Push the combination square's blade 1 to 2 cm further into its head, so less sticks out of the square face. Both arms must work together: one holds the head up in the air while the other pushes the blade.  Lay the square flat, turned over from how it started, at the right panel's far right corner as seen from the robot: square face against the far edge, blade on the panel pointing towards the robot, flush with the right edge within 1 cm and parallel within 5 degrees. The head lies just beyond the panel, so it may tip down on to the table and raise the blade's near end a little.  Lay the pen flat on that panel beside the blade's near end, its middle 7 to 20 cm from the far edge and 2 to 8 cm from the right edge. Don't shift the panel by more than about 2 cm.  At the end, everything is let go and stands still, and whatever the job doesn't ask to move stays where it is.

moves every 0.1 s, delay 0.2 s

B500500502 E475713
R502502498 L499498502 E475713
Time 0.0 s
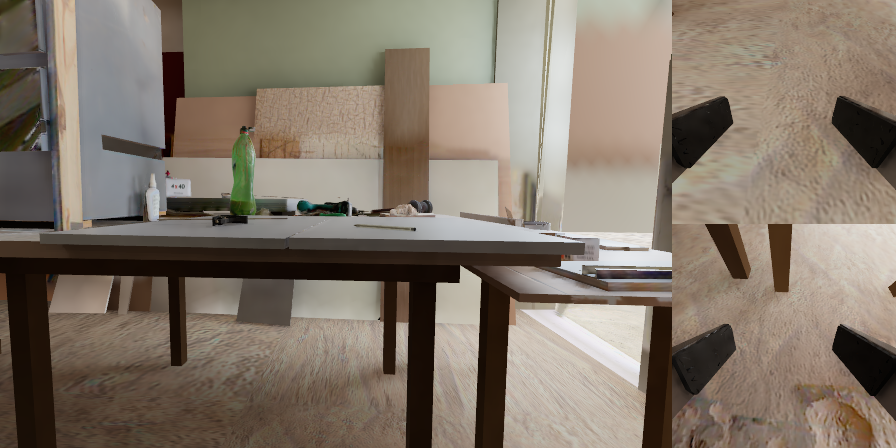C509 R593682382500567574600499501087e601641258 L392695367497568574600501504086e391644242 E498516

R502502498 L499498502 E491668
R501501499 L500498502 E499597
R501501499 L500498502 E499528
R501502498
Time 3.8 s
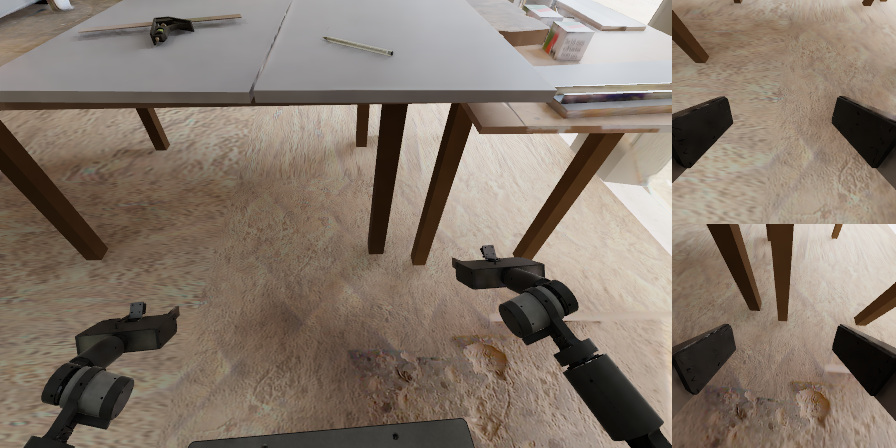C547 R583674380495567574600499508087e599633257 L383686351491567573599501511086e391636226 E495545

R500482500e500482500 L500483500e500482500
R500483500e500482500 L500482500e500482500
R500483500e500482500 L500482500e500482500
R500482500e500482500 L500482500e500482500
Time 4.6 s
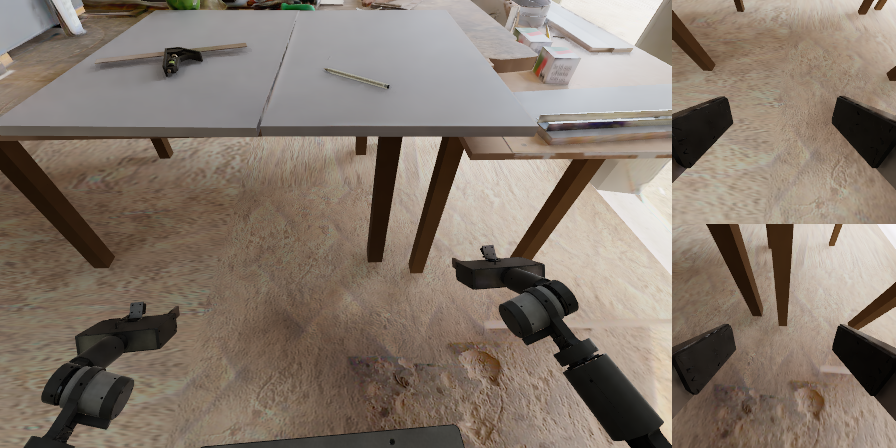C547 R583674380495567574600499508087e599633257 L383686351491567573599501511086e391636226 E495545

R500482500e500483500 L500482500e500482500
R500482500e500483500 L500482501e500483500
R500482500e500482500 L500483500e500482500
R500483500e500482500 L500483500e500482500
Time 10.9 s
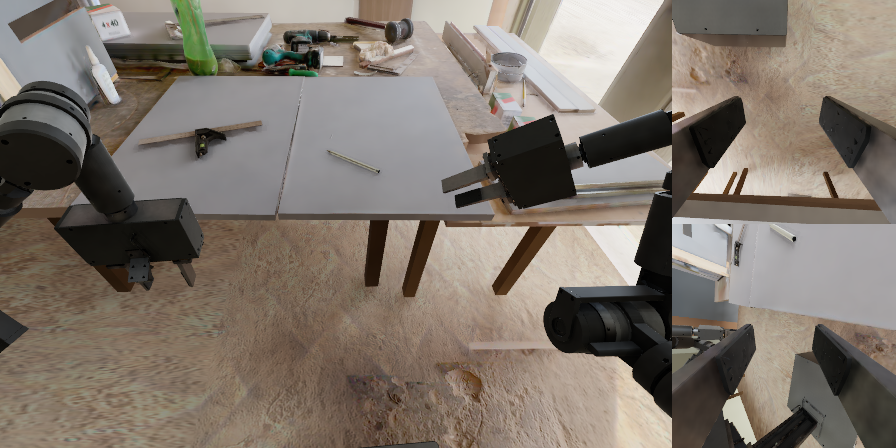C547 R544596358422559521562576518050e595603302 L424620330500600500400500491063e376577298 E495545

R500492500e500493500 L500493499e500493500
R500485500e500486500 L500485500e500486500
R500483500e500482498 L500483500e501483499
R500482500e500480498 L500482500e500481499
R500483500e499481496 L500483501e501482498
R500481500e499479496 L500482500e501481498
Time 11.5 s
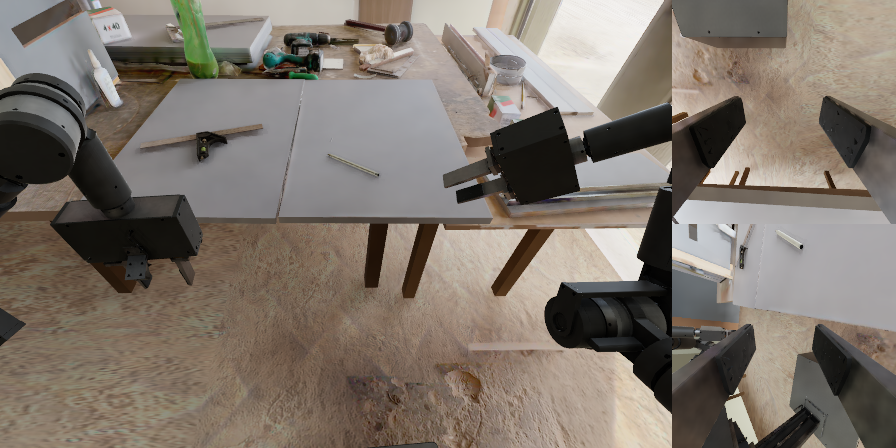C547 R544594359422558522562577518050e595602303 L424618330500600500400500492063e376576299 E495545

R500482500e500480497 L500482500e501482499
R500483500e500480495 L500483500e501483498
R500481500e499478495 L500482499e501481498
R500488500e499486497 L500488500e501487499
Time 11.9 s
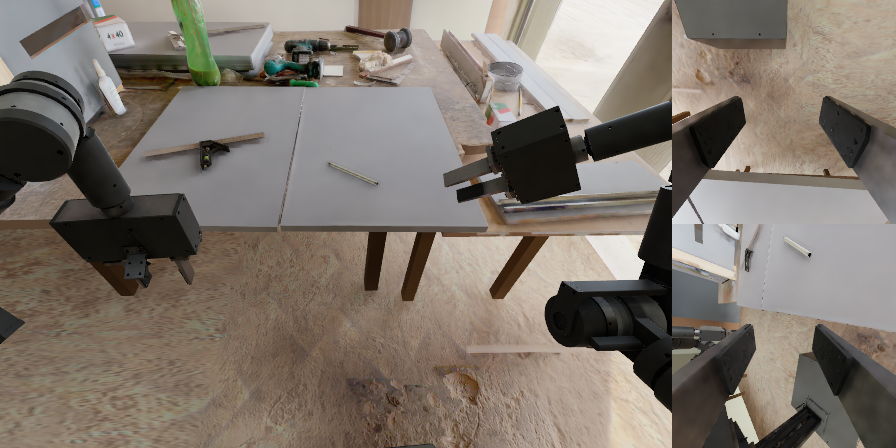C547 R544594358422559521562576517050e595603303 L424619330500600500400500492063e376577299 E495545

R500495500e500494498 L500495500e500494499
Re500498498 Le500498499
Re500498498 Le501499499
Re500498498 Le501499499
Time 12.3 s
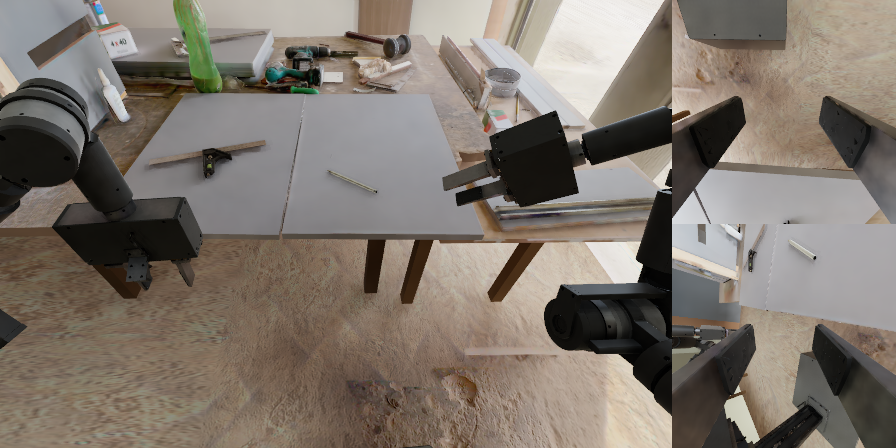C547 R544595358422559521562576518050e595603303 L424620330500600499400500491063e376577299 E495545

Re500498498 Le501499499
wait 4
B505499501
B510497503
B514496504
B517494504
B518493505
B519493505
B519493505
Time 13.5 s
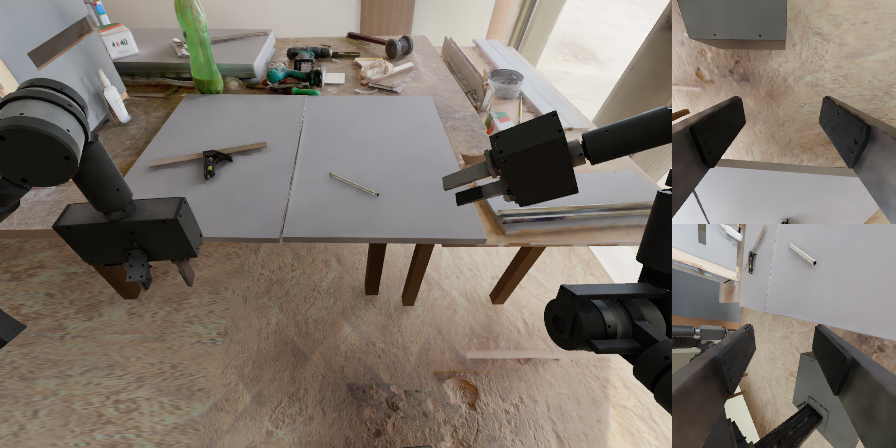C547 R544595358422559521562576518050e595603303 L424620330500600499400500491063e376577299 E495545

B519493505
B519493505
B518493505
B518493505
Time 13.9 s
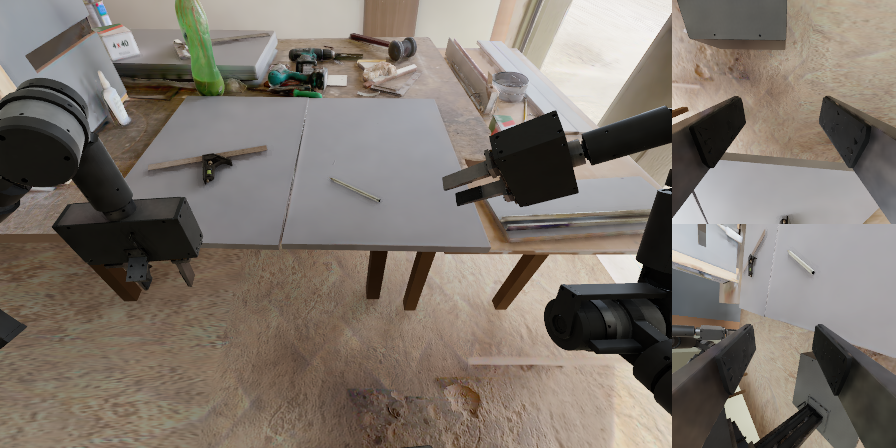C547 R544595358422559521562576518050e595603302 L424620330500600499400500491063e376577298 E495545

B518493505
B519493505
B519493505
B519493505
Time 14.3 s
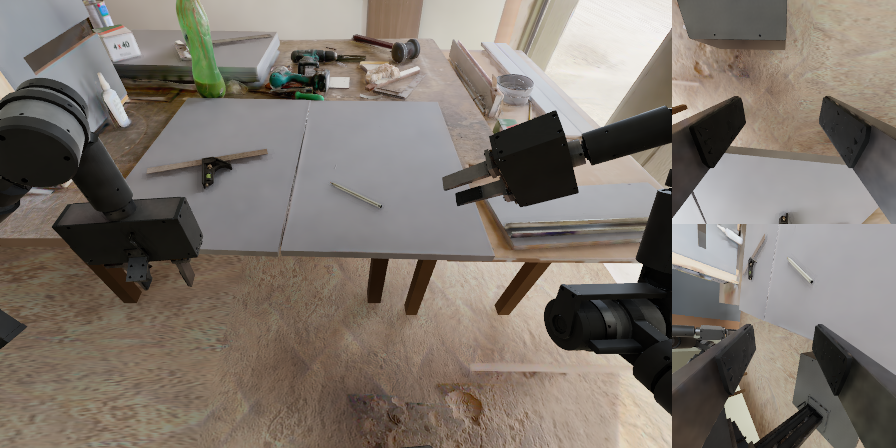C547 R544595358422559521562576518050e595603303 L424620330500600499400500491063e376577299 E495545

B519493505
B518493505
B518493505
B518493505
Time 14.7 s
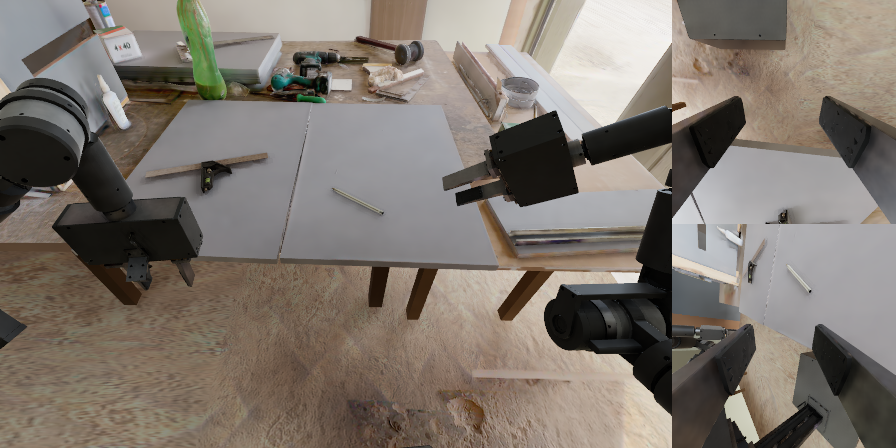C547 R544595358422559521562576518050e595603303 L424620330500600499400500491063e376577298 E495545

B519493505
B519493505
B519493505
B518493505
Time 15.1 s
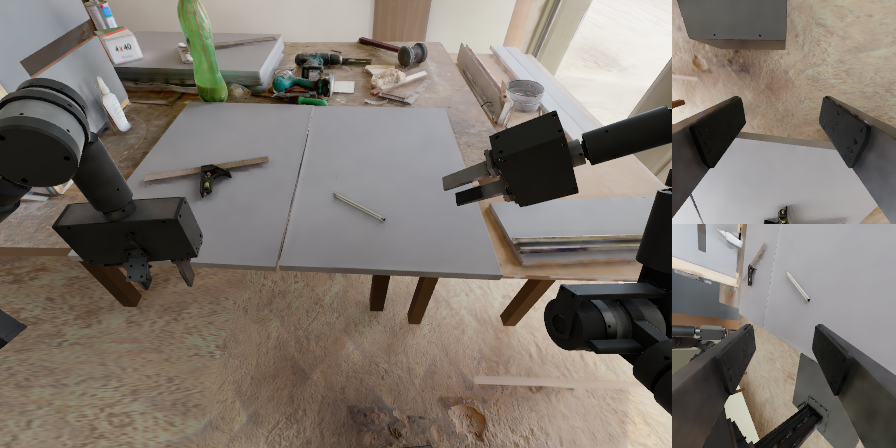C547 R544595358422559521562576518050e595603302 L424620330500600499400500491063e376577298 E495545

B518493505
B518493505
B519493505
B519493505
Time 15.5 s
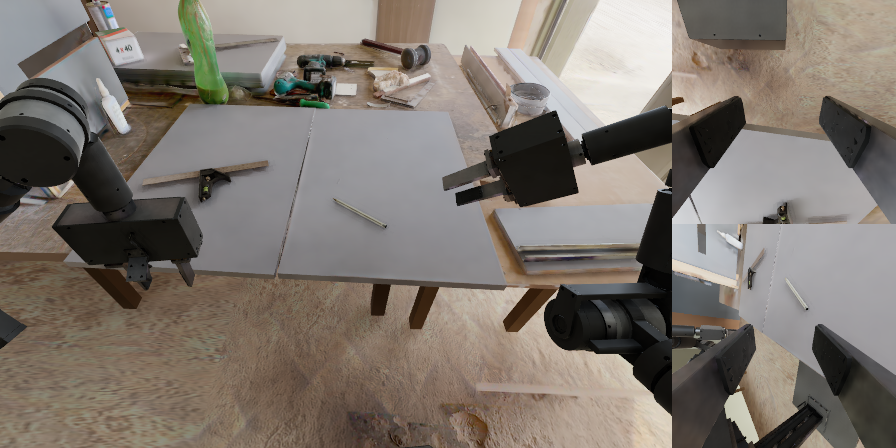C547 R544595358422559521562576518050e595603303 L424620330500600499400500491063e376577299 E495545

B519493505
B518493505
B518493505
B518493506
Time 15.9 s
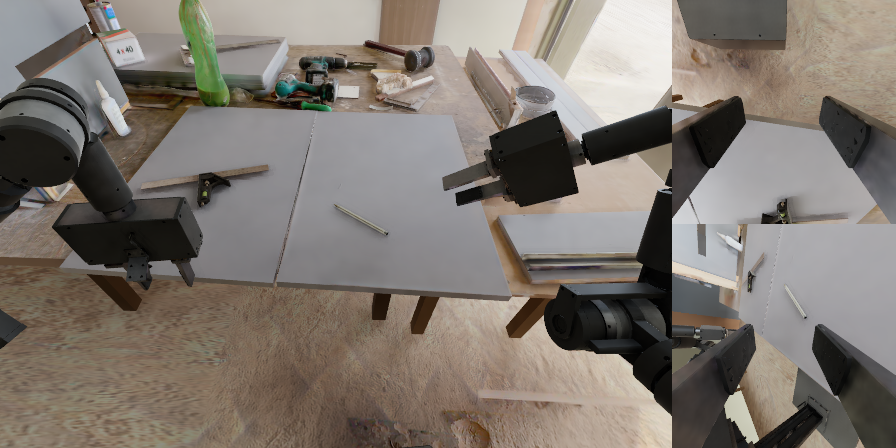C547 R544595358422559521562576518050e595603303 L424620330500600499400500491063e376577298 E495545

B519493506
B519493505
B519493505
B519493505
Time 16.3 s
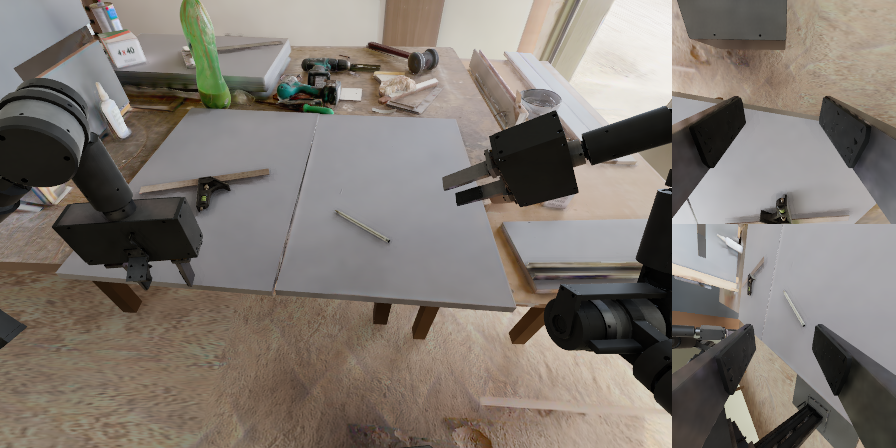C547 R544595358422559521562576518050e595603302 L424620330500600499400500491063e376577298 E495545

B518493505
B518493505
B518493505
B518493505
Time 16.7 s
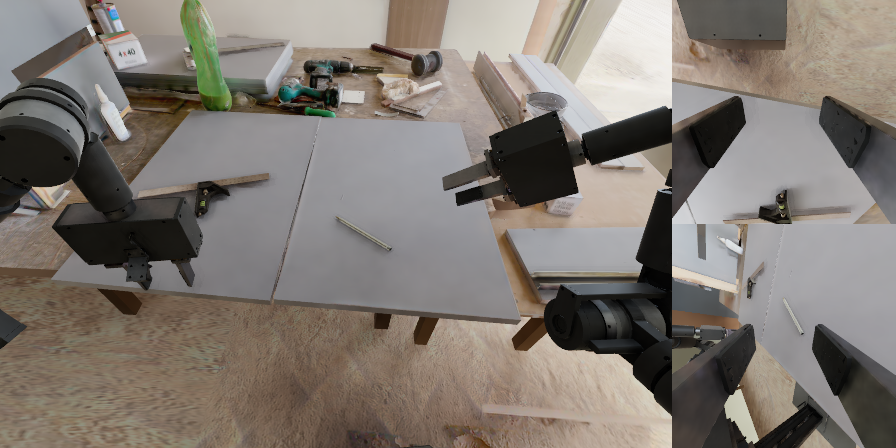C547 R544595358422559521562576518050e595603303 L424620330500600499400500491063e376577299 E495545

B519493505
B519493505
B519493505
B518493505
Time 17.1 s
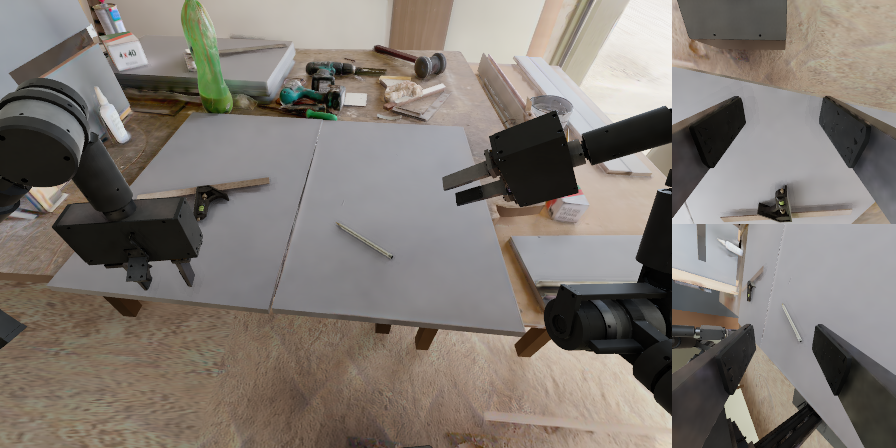C547 R544595358422559521562576518050e595603303 L424620330500600499400500491063e376577298 E495545

B518493505
B518493505
B518493505
B519493505
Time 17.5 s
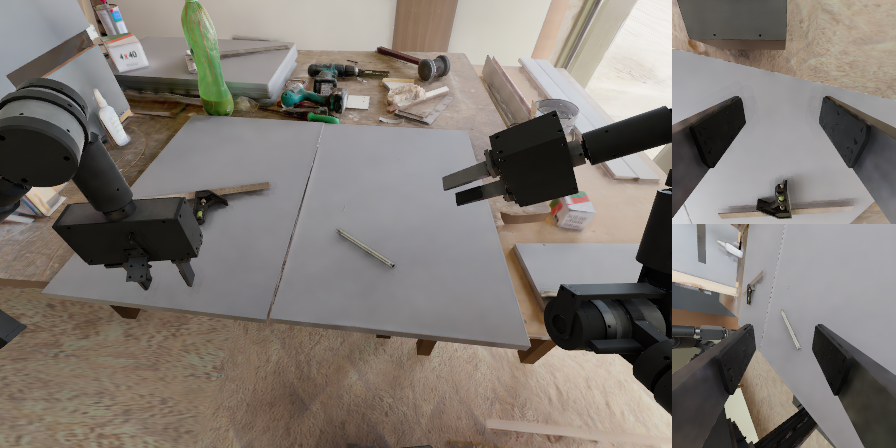C547 R544595358422559521562576518050e595603303 L424620330500600499400500491063e376577299 E495545

B519493505
B519493505
B518493505
B518493505
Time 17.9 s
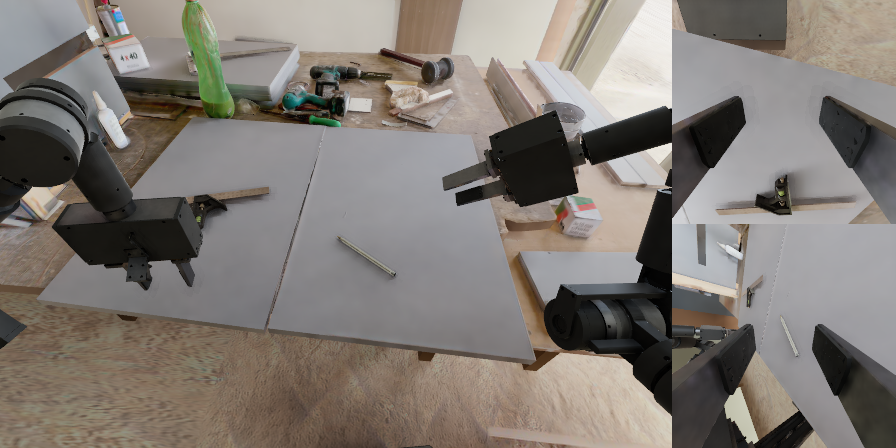C547 R544595358422559521562576518050e595603302 L424620330500600499400500491063e376577298 E495545

B518493506
B518493505
B519493505
B519493505
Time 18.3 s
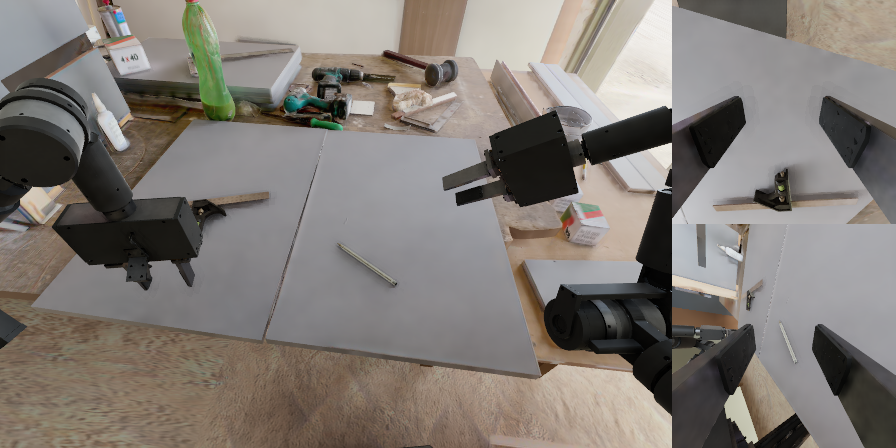C547 R544595358422559521562576518050e595603303 L424620330500600499400500491063e376577299 E495545

B519493505
B518493505
B518493505
B518493505
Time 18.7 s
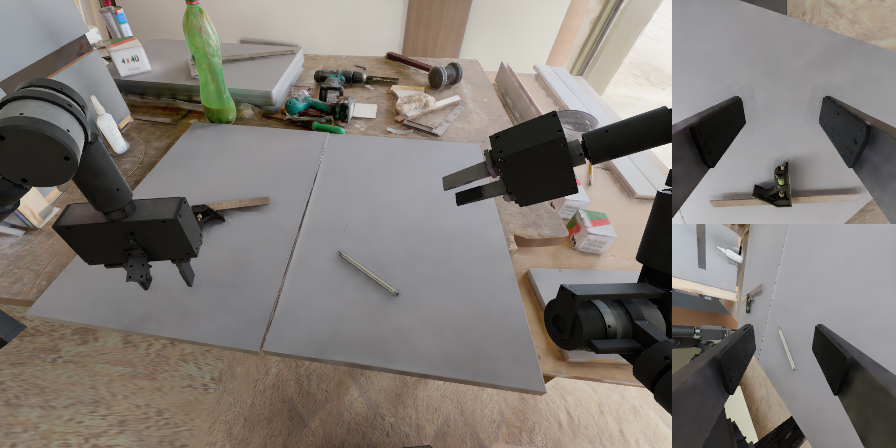C547 R544595358422559521562576518050e595603302 L424620330500600499400500491063e376577298 E495545

B518493506
B518493505
B519493505
B519493505
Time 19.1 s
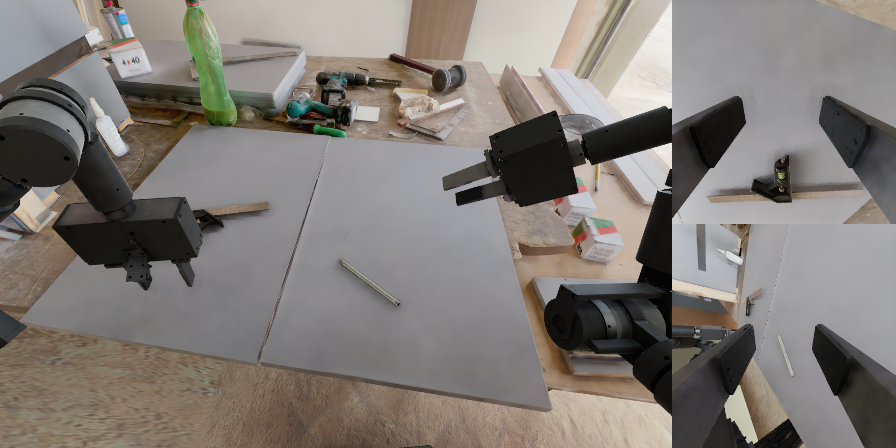C547 R544595358422559521562576518050e595603303 L424620330500600499400500491063e376577299 E495545

B519493505
B518493505
B518493505
B518493506
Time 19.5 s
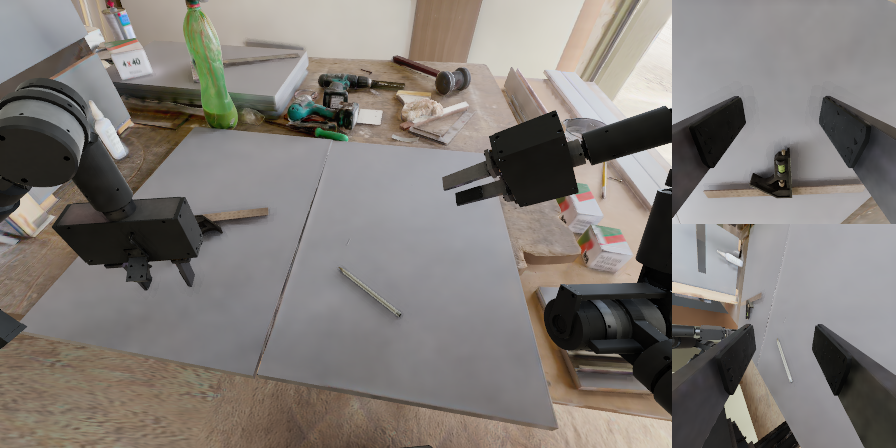C547 R544595358422559521562576518050e595603303 L424620330500600499400500491063e376577298 E495545

B518493506
B518493505
B518493505
B518493505
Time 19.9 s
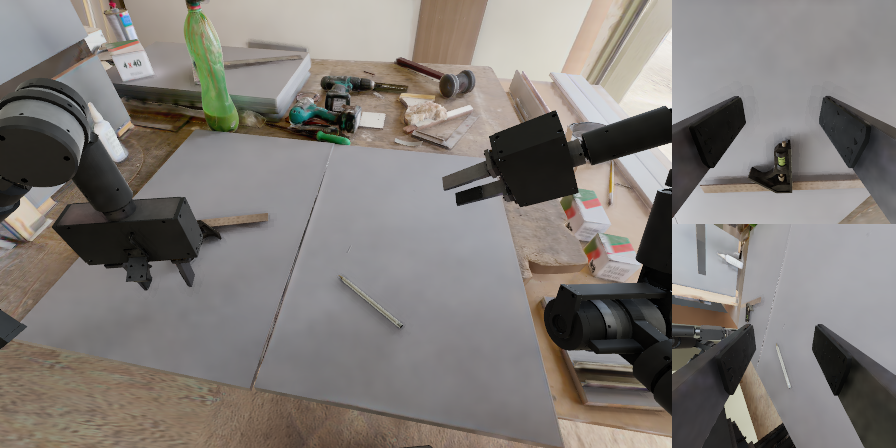C547 R544595358422559521562576518050e595603302 L424620330500600499400500491063e376577298 E495545

B519492505
B519492505
B519492505
B519493505
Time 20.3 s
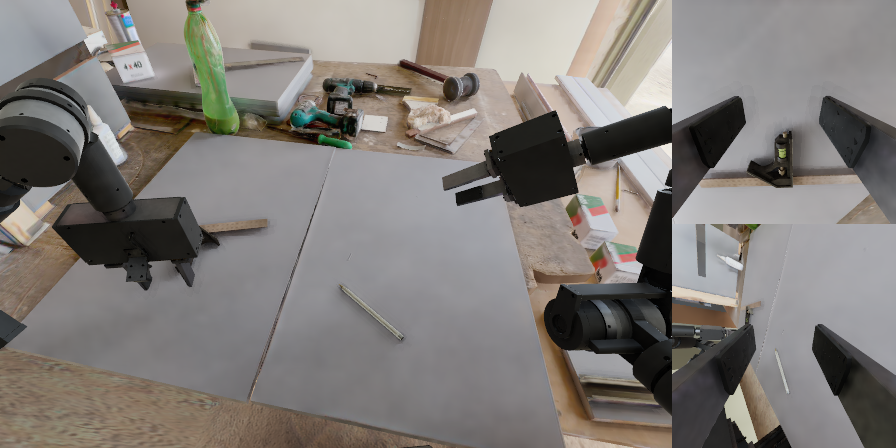C547 R544595358422559521562576518050e595603303 L424620330500600499400500491063e376577298 E495545

B518493505
B518493505
B518493505
B518493505
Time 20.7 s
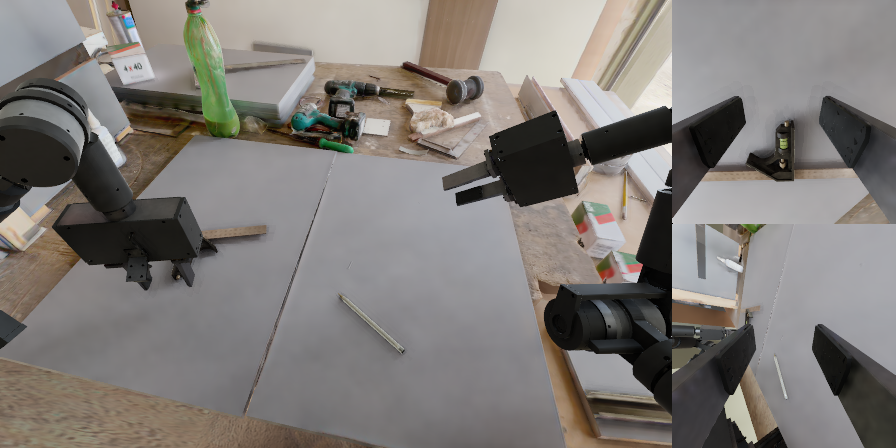C547 R544595358422559521562576518050e595603303 L424620330500600499400500491063e376577299 E495545

B518493505
B518493505
B518493505
B519493505
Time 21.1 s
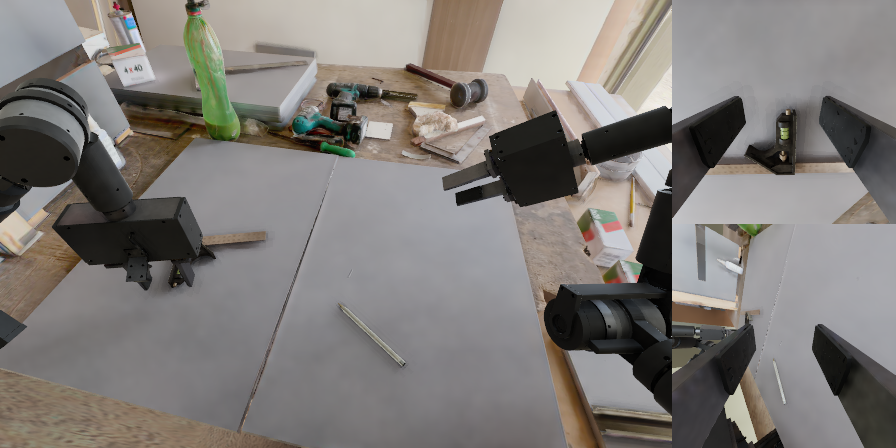C547 R544595358422559521562576518050e595603303 L424620330500600499400500491063e376577299 E495545

B519493505
B514494504
B509496503
B504497501
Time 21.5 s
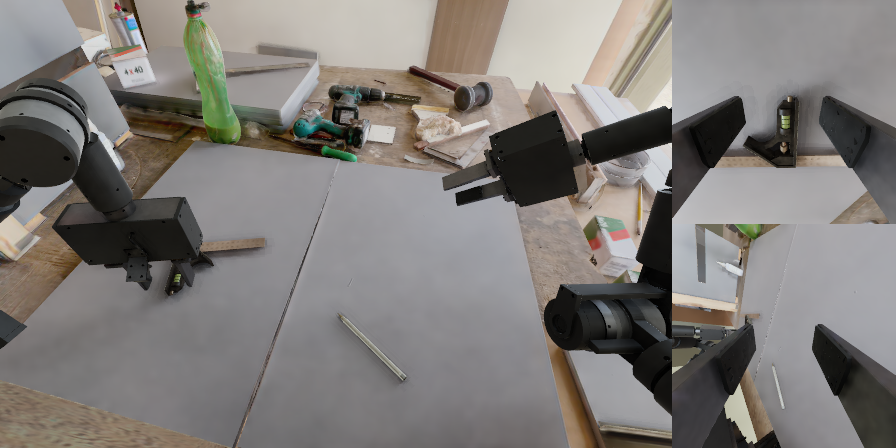C547 R544595358422559521562576518050e595603302 L424620330500600499400500491063e376577298 E495545

hold
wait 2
L498502506500499500495
L496504512500498500495
L495505514
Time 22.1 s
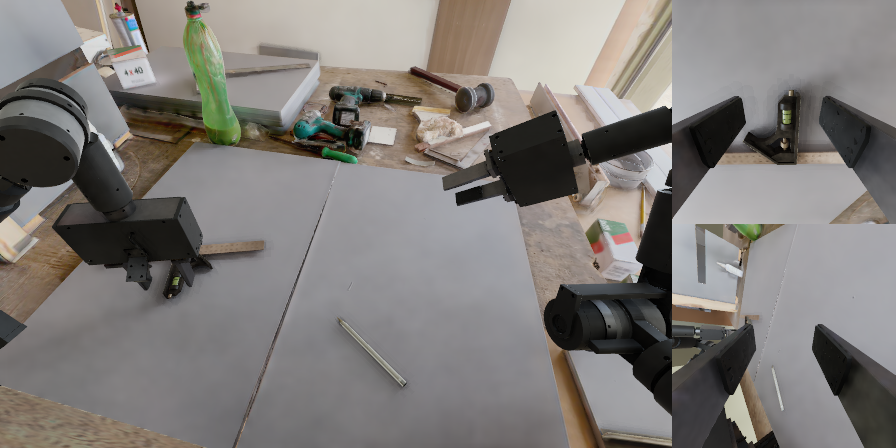C547 R544595358422559521562576518050e595603303 L423620330500600499400500491061e376577298 E495545

L495505514500498500500e508508500
L497502508e508508500
hold
hold
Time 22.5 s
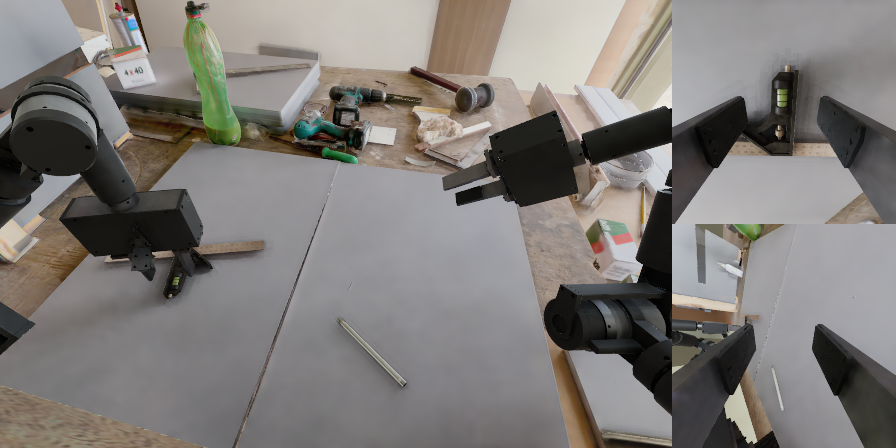C547 R544595358422559521562576518050e595603303 L422622336500600500401500488059e377578299 E495545

hold
L500501500
L500502499
L500502499
L501503499
L500503499e505507499
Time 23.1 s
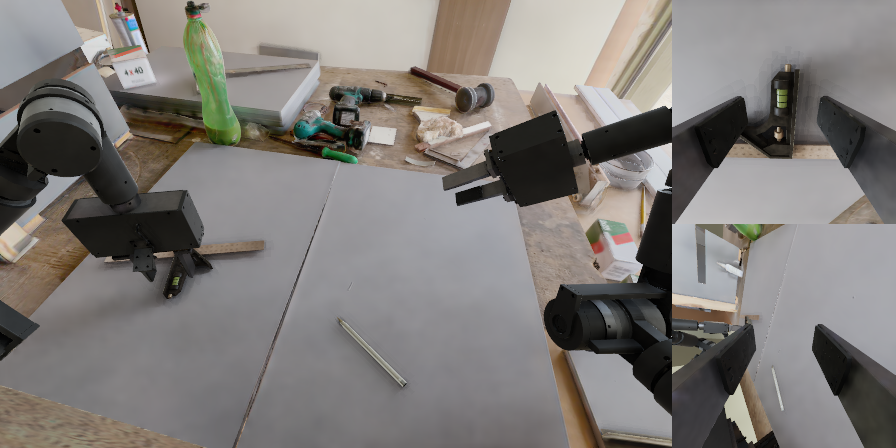C547 R544595358422559521562576518050e595603303 L422623336500600499401500488059e378580298 E495545

L500502499e505508499
L501502499
L500502500
L500503500
